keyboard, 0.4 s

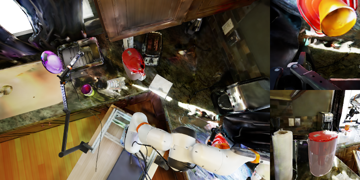R 658 1086 -169, -11 90 41, -99 -13 0, 88. Camera 1354, 1 98 20, 100 -1 0

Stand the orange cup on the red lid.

> w1 x1
